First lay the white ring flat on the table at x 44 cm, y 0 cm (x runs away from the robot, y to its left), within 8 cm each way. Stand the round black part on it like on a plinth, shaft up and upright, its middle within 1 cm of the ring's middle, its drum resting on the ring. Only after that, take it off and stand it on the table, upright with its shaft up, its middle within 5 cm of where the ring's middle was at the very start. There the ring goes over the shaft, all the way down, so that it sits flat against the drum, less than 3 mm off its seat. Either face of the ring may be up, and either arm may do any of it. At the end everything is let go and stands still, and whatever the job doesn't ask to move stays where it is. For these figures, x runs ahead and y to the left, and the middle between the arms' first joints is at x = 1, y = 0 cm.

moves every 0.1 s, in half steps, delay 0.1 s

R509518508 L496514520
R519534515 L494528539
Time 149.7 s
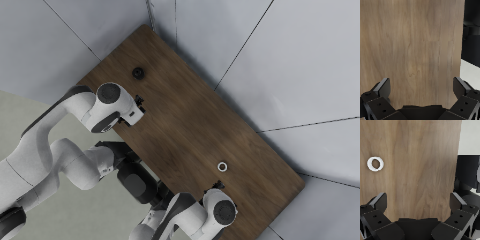C584 R532753193498600495433495426085e453665110 L445750281501600497430498428085e363665198

R529556524 L489544564
R537574528 L485558581
R541582529499500502500 L483564587
R544586528 L481566588
R547588528500500500500 L483566590
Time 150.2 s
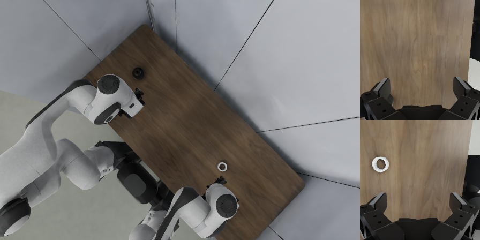C584 R536761197499600496434496425085e459662116 L444757291502600497431499427085e368662203

R550588528 L483564593
R540570520 L487548575
R540570520 L487548575502504504500
R543570523500498500500 L489550579505504504500
R551574526 L486556587505504504500
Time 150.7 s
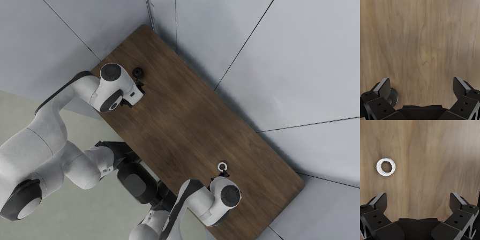C584 R542774202499600497433497426085e469658127 L442766304502600497432499427085e377659214

R545562521 L487548572
R546568523500498500500 L484550575
R551572526 L485554581
R553578531 L484558588
R545566524 L486550574
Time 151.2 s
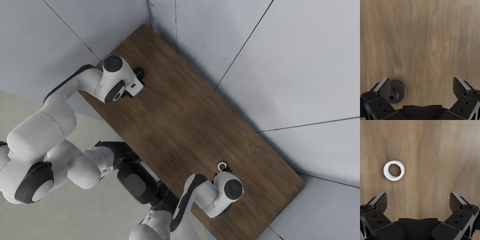C584 R548783207500600498432499426085e478657136 L440774314502600498431500427085e384658224

R545570524500496500500 L487552575
R548574527 L490554578
R552582528 L490560585
R543570523 L491550570
R540568520 L491556573
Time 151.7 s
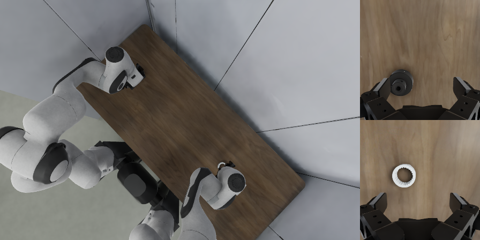C584 R554796212500600499433499426085e490660147 L437783328500600499431499428085e393659237

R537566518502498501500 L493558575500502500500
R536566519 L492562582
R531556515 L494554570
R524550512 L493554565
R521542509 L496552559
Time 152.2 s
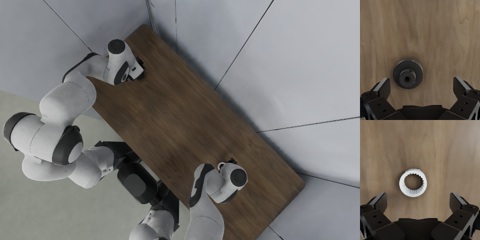C584 R559805215500600499433499426085e498663156 L435792340499600499431499428085e401663248

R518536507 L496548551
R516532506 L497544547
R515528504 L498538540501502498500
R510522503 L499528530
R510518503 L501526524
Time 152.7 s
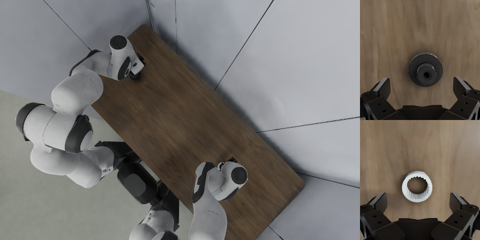C584 R560810216500600499433499426085e502665159 L434799347499600499431498428085e405667256

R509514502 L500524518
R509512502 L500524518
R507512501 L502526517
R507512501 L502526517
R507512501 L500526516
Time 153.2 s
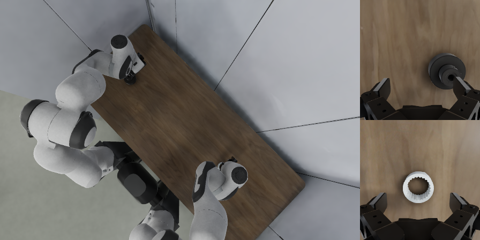C584 R560810216500600499433499426085e502666160 L434802349499600499431498428085e407669259

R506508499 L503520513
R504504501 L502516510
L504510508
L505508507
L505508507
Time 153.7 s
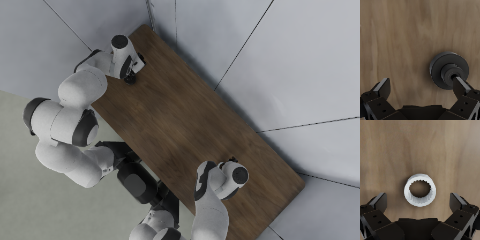C584 R561812216500600500433499426085e504667161 L433804350498600499431498428085e408670261

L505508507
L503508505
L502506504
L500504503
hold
